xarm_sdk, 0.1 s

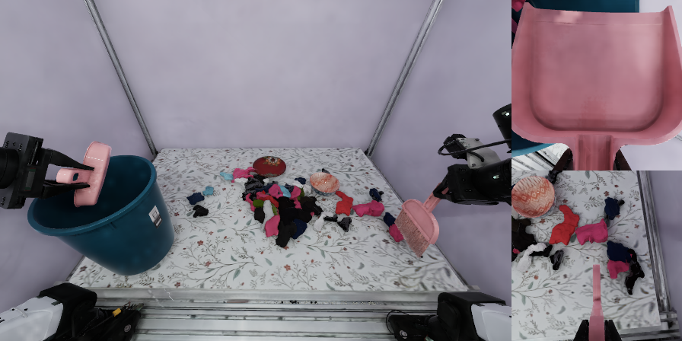R 201 -397 270, 52 -3 -85, -8 -100 -1, 8. L 161 335 353, 63 -30 -71, 69 -19 70, 26. Camera -92 8 579, 77 2 -64, 2 -100 -1
right.set_servo_cartesian([200.7, -396.7, 269.6, -179.1, -31.6, -4.9])
right.set_gripper_position(67)
left.set_servo_cartesian([161.0, 334.6, 353.4, 135.7, 4.8, 69.6])
left.set_gripper_position(227)

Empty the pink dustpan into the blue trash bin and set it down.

right.set_gripper_position(0)
left.set_servo_cartesian([166.6, 332.5, 355.1, 134.7, -6.7, 59.8])
left.set_gripper_position(0)
